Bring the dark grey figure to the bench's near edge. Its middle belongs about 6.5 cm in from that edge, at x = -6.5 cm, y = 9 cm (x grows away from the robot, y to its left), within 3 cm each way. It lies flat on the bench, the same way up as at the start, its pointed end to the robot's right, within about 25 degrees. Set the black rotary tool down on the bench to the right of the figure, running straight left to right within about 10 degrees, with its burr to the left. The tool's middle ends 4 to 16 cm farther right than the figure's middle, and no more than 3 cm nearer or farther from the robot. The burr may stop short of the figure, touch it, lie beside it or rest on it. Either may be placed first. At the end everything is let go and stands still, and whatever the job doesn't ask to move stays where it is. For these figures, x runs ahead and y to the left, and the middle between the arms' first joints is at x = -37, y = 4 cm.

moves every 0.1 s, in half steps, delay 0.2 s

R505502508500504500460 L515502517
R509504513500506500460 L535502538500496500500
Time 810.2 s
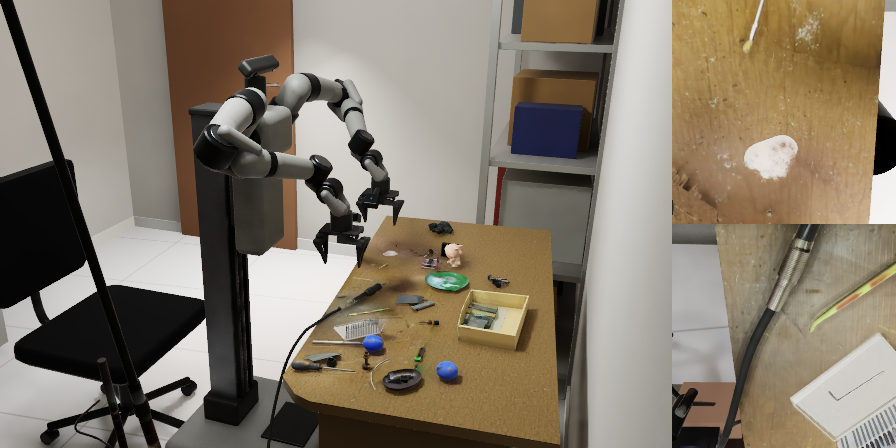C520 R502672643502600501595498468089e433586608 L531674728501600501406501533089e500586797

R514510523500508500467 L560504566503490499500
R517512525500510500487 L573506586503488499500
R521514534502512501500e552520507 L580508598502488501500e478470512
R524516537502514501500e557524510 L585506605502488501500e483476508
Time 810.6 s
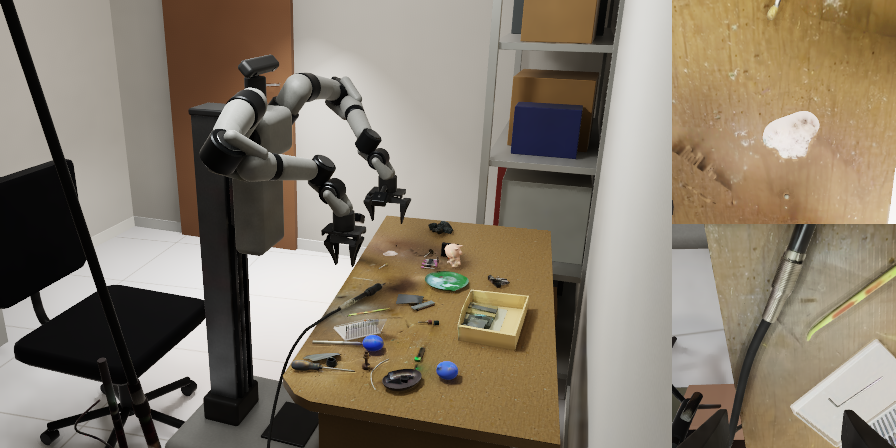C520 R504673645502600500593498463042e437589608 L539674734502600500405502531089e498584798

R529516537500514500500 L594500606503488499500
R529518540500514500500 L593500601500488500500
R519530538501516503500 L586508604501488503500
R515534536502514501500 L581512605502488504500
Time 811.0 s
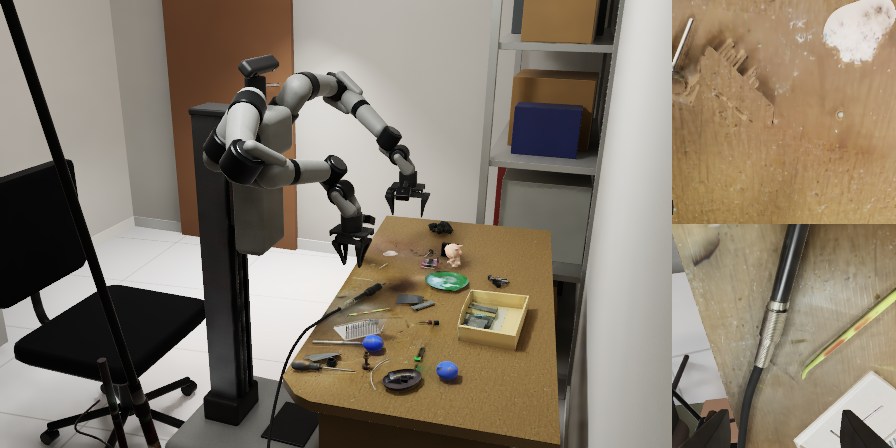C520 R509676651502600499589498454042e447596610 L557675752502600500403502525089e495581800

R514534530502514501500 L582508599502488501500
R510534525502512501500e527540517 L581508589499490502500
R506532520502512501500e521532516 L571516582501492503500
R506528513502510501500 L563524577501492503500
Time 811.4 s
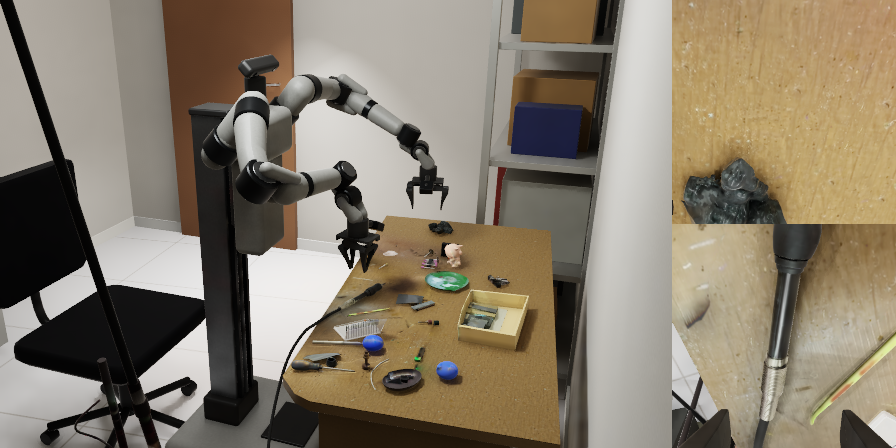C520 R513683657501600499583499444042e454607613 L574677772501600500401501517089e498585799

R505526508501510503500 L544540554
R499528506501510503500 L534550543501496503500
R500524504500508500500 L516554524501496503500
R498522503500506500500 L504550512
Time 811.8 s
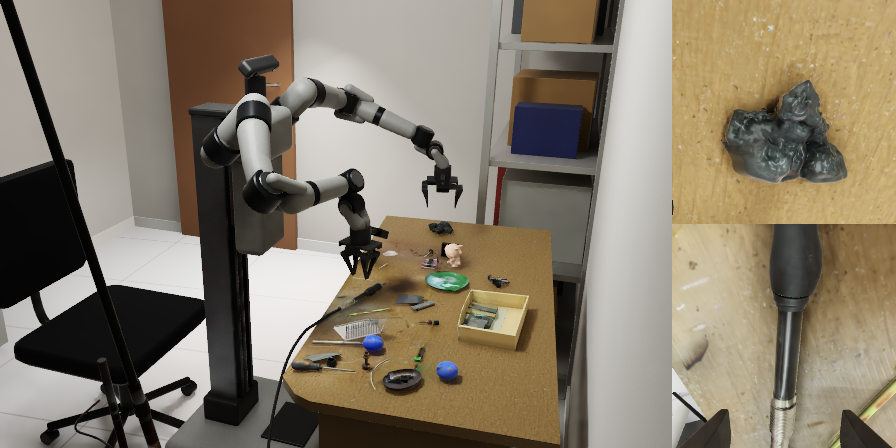C520 R514688659501600500579499438042e457614615 L587681785501600500401502512089e504593796

R497512501 L502528504
R499504497 L503508507
R502498497 L505496508
R502498497 L506494509
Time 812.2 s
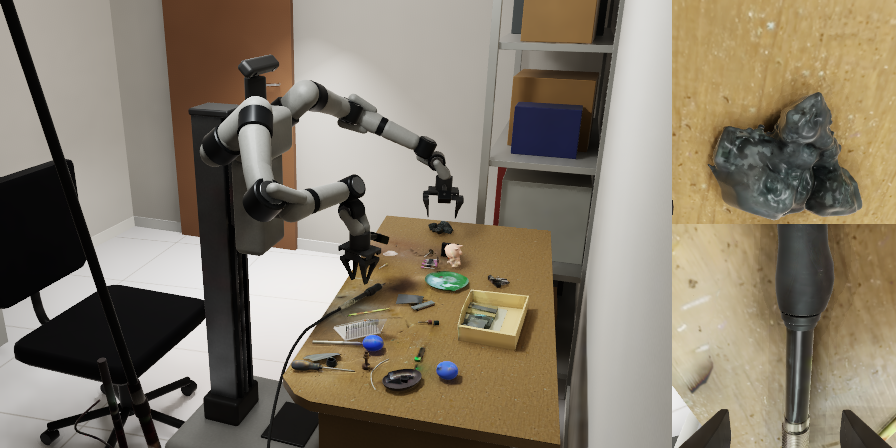C520 R514692661500600501577501436042e457619616 L588690787499600499401499511089e506599794

R502498497 L505492510
R502498497 L504494509
L503494507
L502496504
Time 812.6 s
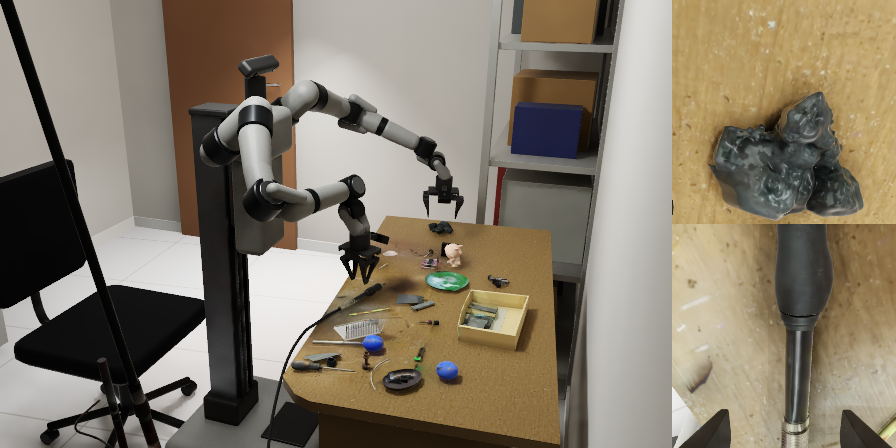C520 R514692661500600501577500436042e457619616 L588690787499600499401499511089e507599794

L502498504
hold
hold
hold
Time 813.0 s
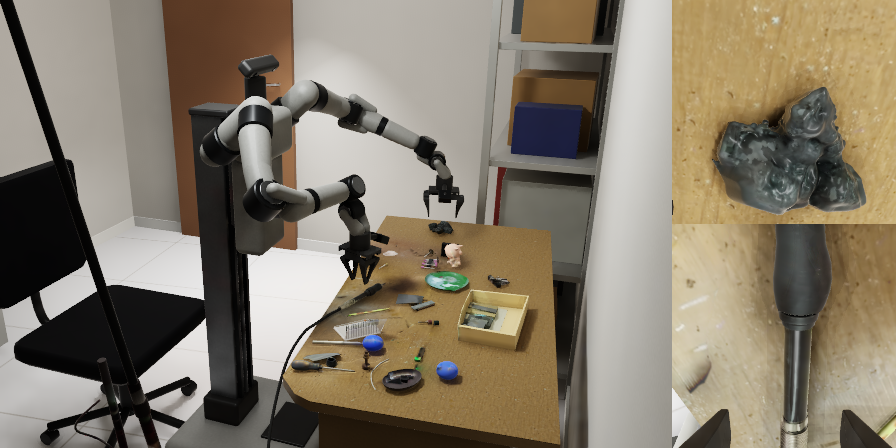C520 R514692660500600500577500436042e457619616 L588690788500600500401500511089e507599793

hold
R505516496 L506520506
R509534494 L510540514500498500500
R505544496501500503500 L504558509
R497544508 L490570496
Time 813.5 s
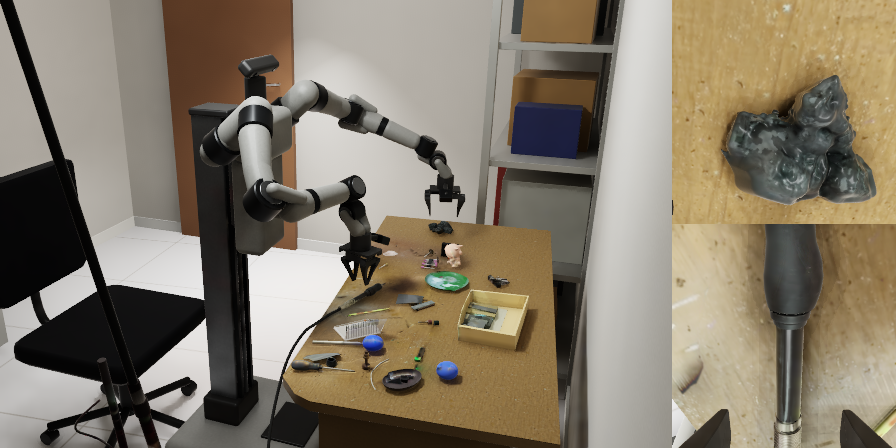C520 R515693659501600499576499435042e457619617 L591690789502600500401501511089e507600793

R497536512 L492558490
R496532510 L494546494
R497526508e507498504 L497534498
R496522507e510494504 L498528496
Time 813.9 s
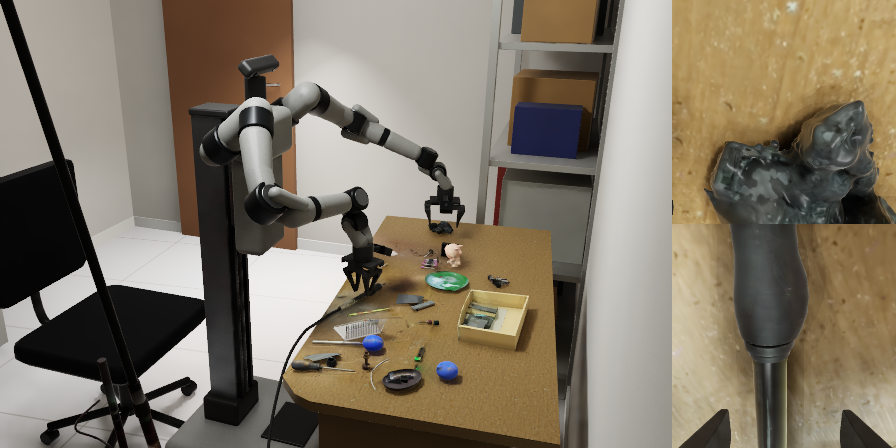C520 R516700658500600499576500435042e457621618 L590700790501600500400501510089e509607789

R497508508502500501460 L496518495499500502460
R506498506501500498460 L495510497499500502460
R502498508503500499473 L497504498499500502460
R499500506502500501487 L496504500499500502460
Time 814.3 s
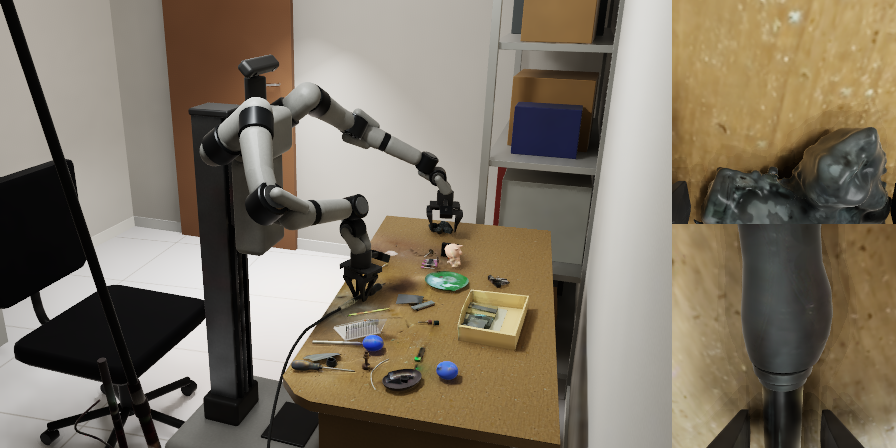C520 R514704658500600499576500435020e458622618 L590704790500600500400500510074e510610788

R499500506502500501487 L496504500499500502460
R499500506503498502487 L497504501500500500460
R499492506 L497492501
R501482503 L496478500
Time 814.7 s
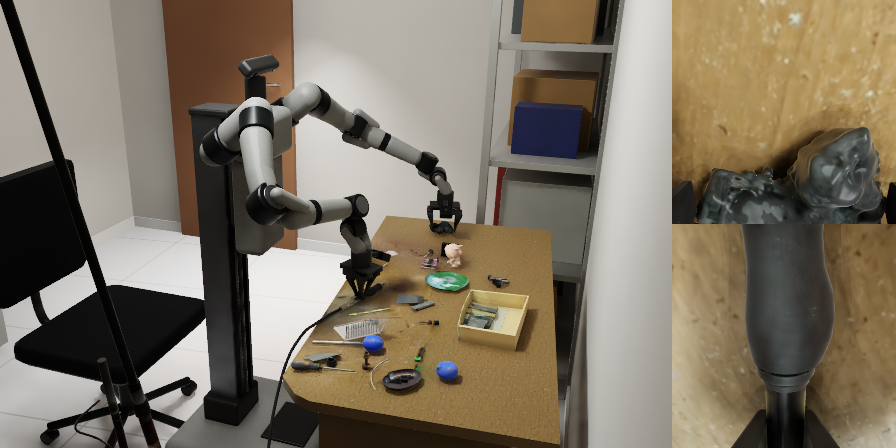C520 R515704659500600499576499435013e458622618 L591704790501600500401501510072e510610788

R497468505 L499452497
R495456504 L503430502
R497452498 L508418505
R496454495 L507422507
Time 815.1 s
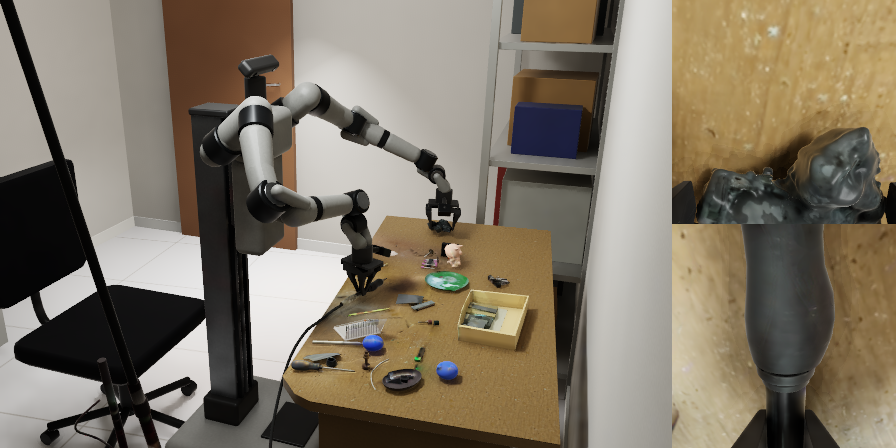C520 R515699660500600500577500436013e459619618 L589698788499600499401500511072e509606790

R495474497e504470493 L501456506
R496490500e505478496 L499484502
R503498492
R500500496 L497500498
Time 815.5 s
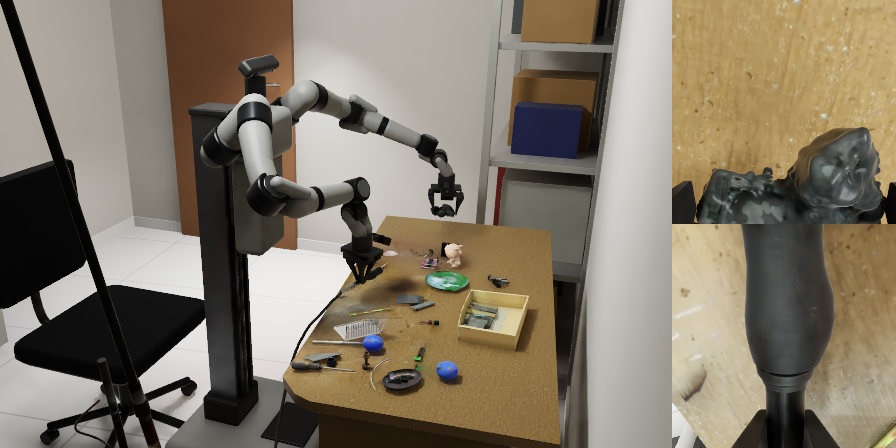C520 R515693660499600501576501436013e459615617 L591688789501600499401502511072e507600793

R500500496
R499502497
hold
hold
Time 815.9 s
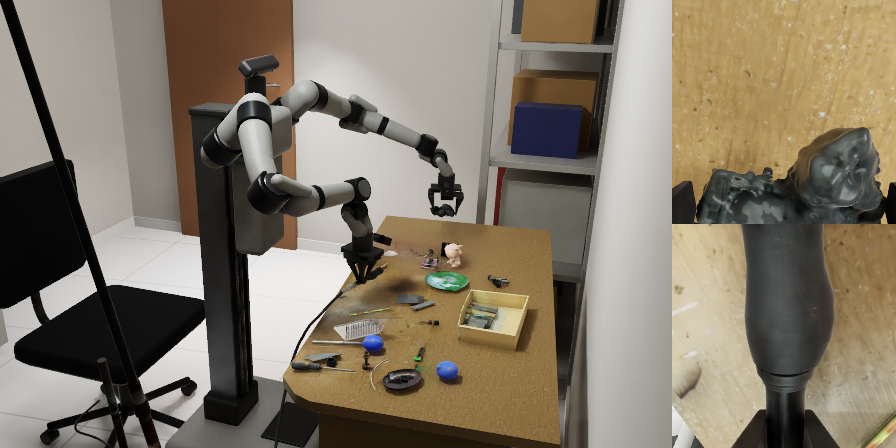C520 R515692660499600501577501436013e459614617 L591688789501600499401501511072e507600793

hold
hold
R482500503498478499490
R467500508499456497490
R465506507500452500490
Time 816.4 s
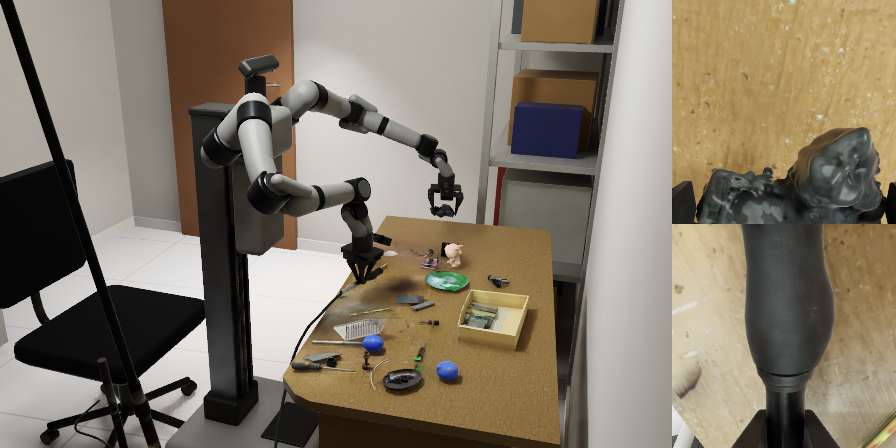C520 R515693660500600500578500438013e459613616 L590688789501600499401501511072e507600793

R483512501499456497490
R496524500499474497490
R497534498499492502490
R504534498
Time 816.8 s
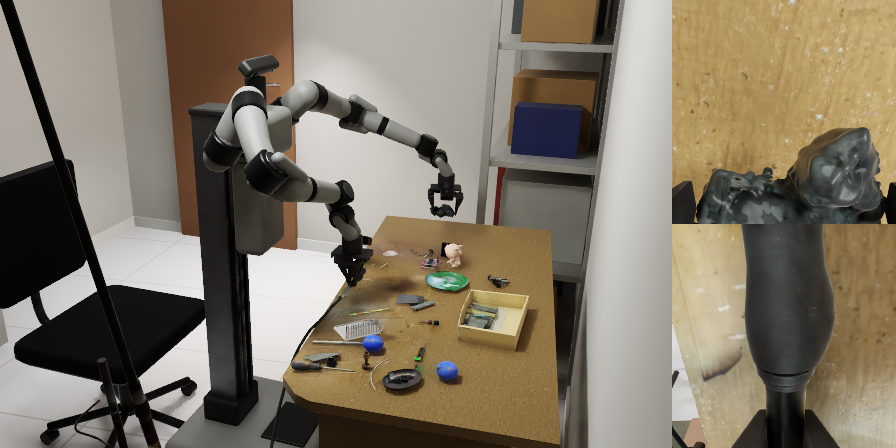C520 R508696662501600500594499465013e459602615 L590688789501600499401501511072e507600793

R501532510
R500524512
R501518510
R502510508
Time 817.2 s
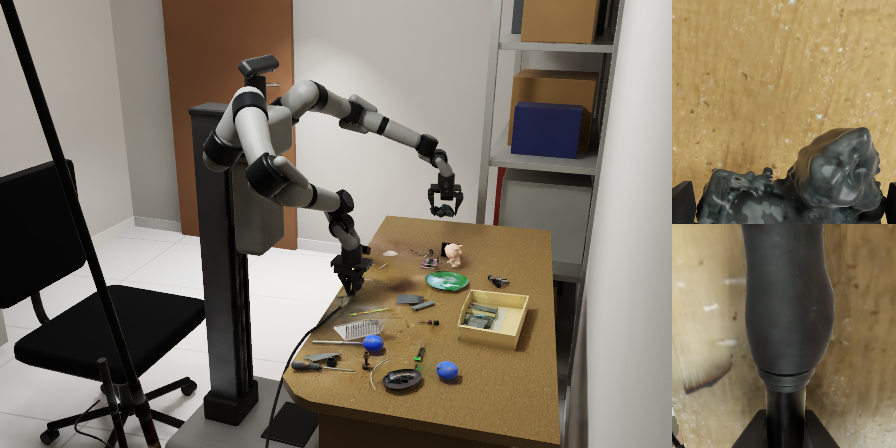C520 R508703660500600499594500465013e459604616 L590688789501600499401501511072e507600793

R502506508
R503502507501500498521
R503502507501500498521
R500502507500498500518
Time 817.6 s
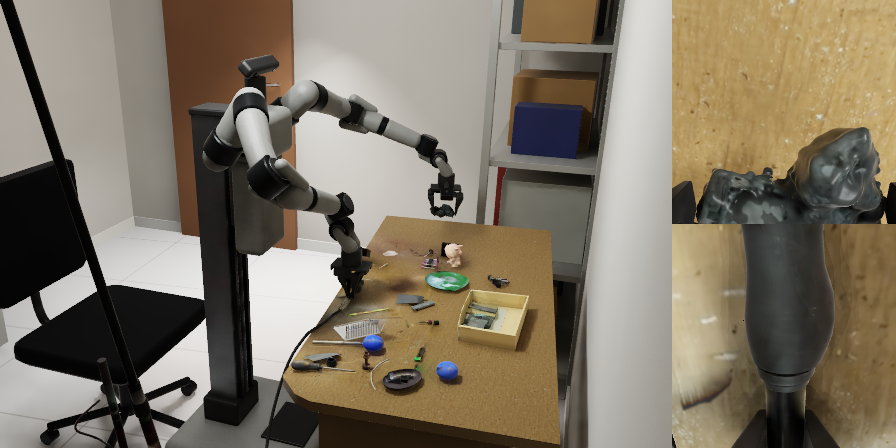C520 R508704660500600499594500465015e459605616 L590688789501600499401501511072e507600793

R500502507
R500500504
hold
hold
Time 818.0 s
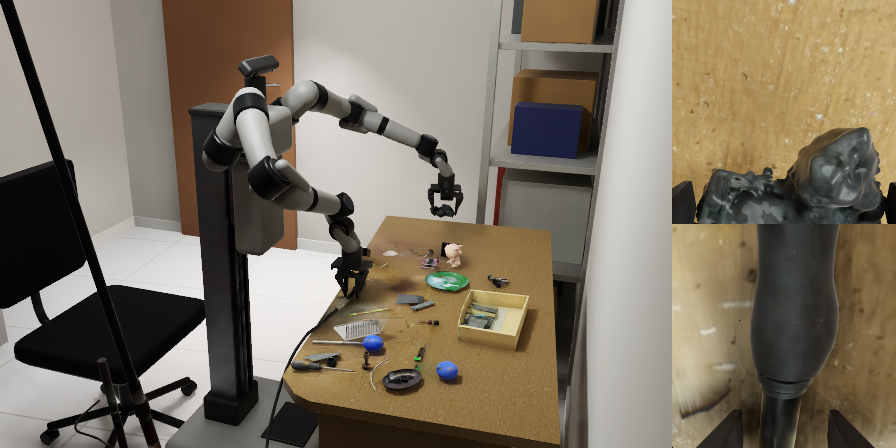C520 R509704661501600500594499466032e460605617 L590688789500600499401501511072e507599793

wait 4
R500480500 L485500479
R500458500 L471500460
R495428492 L456496430
R493412477 L451490417
R485418448 L439486405
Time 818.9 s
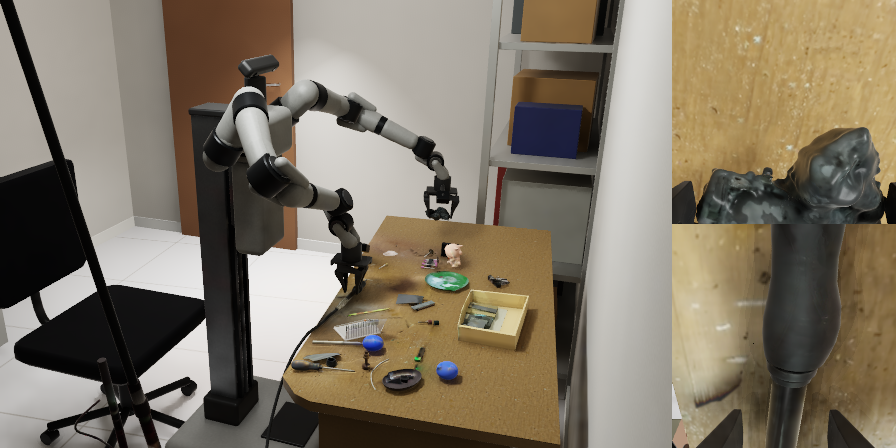C520 R508697662501600500595500468032e458601615 L583690781498600500401498510072e505596795

R476432426 L435488400499498497490
R471452418 L433490396
R471464423 L434490395
R480470438 L433490392
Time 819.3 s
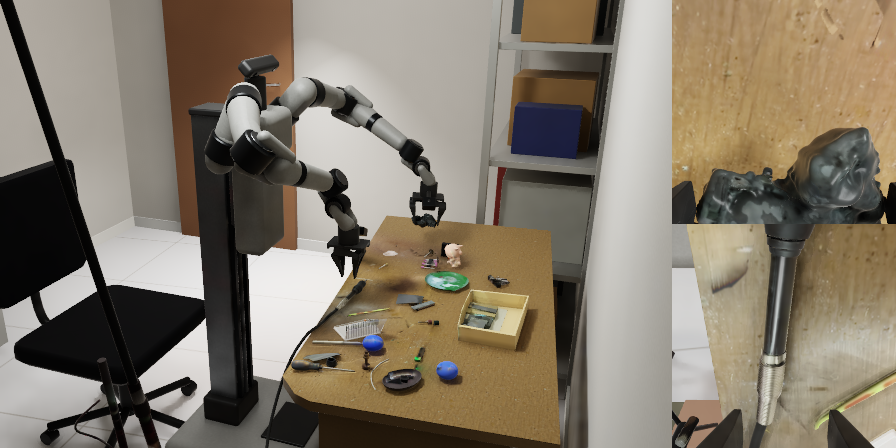C520 R505685653500600500594500467032e450588613 L570689764498600500400498509072e502592797

R482474446 L433492389
R489484472 L431494384
R495492490 L430494383
R498498503 L434494390
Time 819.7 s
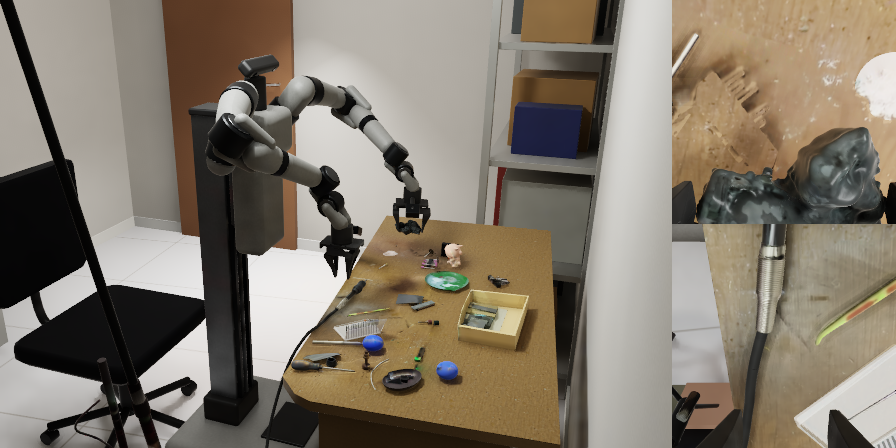C520 R501680641500600499594499466032e440580612 L555688744499600501400499508072e503592795

R500498504 L436494391
R500498504 L437496397
R498498503 L438498400
R500498504 L438502407497500501490
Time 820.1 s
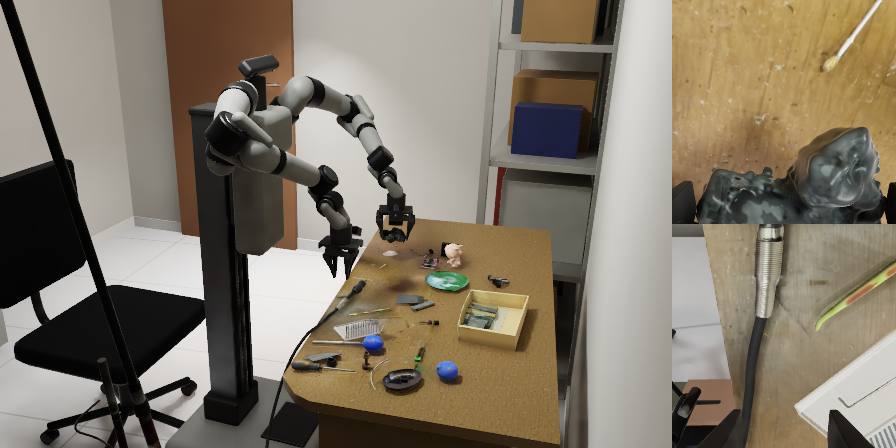C520 R501680640500600499594499465032e439579612 L540686722500600500400500508072e509601787

L440502411
L444500416
L455496417
L460504425
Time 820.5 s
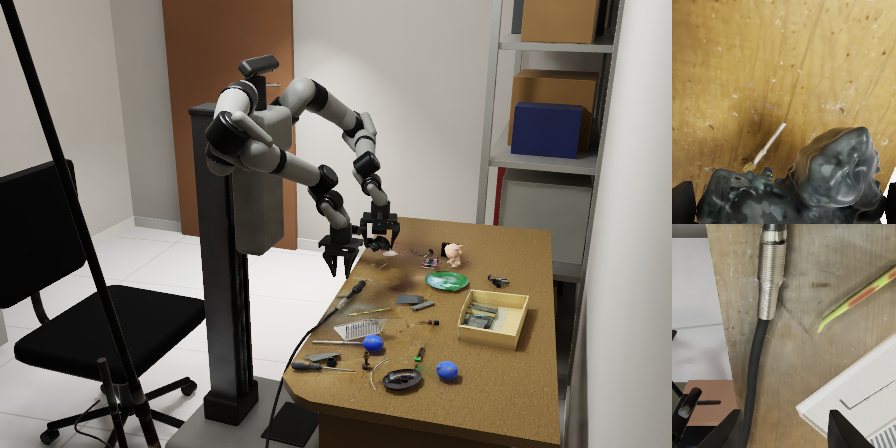C520 R501679640500600499594500466032e439579612 L528687708499600501400499507072e513610778

L469514436
L486530458
L494544472
L496552488e502506478
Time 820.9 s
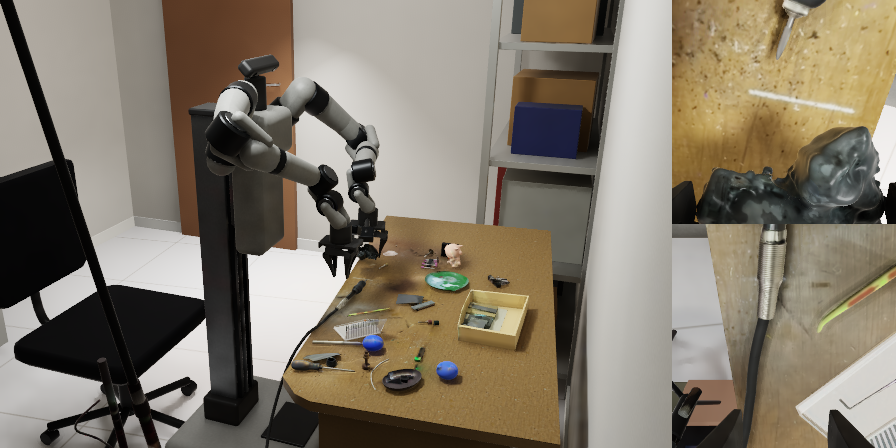C520 R501679640500600499594500466032e439579612 L520689695498600499400498508071e516617767

L500550493e504492482
L511534490
L516526489497500493490
L511522490
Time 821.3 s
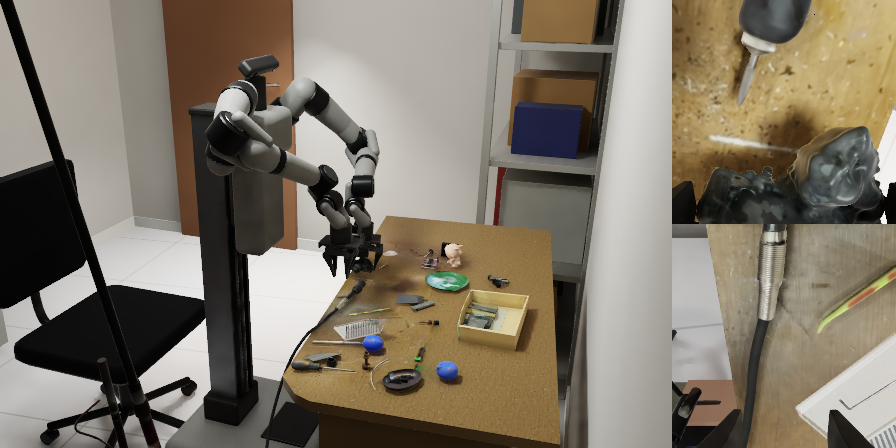C520 R501679640500600499594500466032e439579612 L517699695497600501400497508071e516619764

L504522493e505490484
L506516490e507484485
L511508493
L513502491
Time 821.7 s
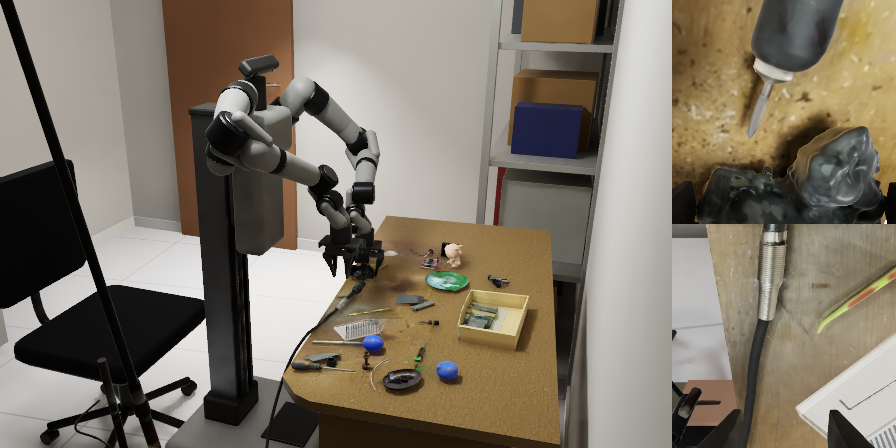C520 R501679640500600499594500466032e439579612 L517703694498600501400498509071e516619762

L510500492
L508500491
L508500491
L509500494
L505500496
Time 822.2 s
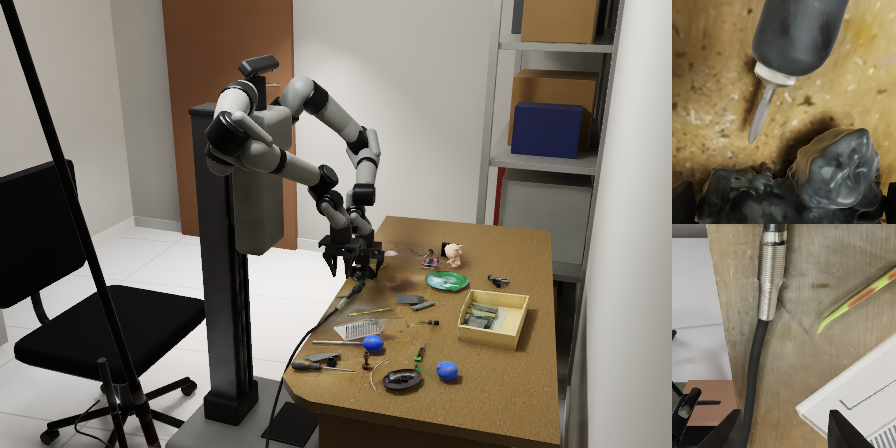C520 R501679640500600499594500466032e439579612 L518704694499600501400499509071e517618761

L506500499
hold
hold
hold
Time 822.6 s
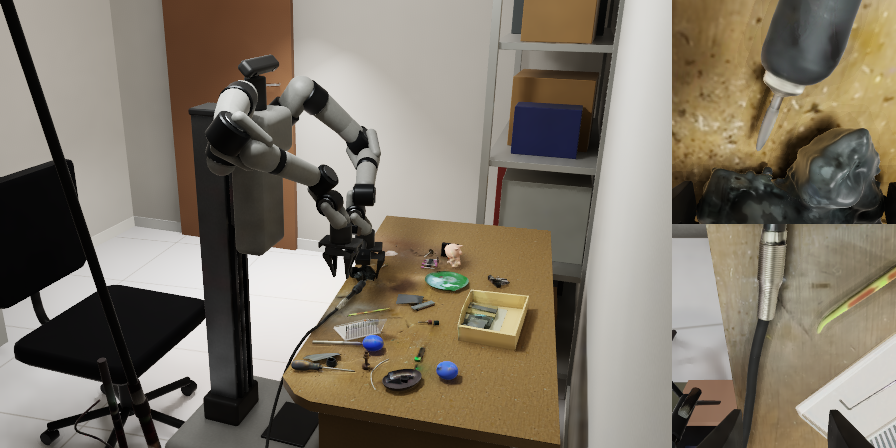C520 R501679640500600499594500466032e439579612 L518704693500600500400500508071e517618761

hold
L500500500500500500514
L500500500500500500512
L500500500500500500511
hold
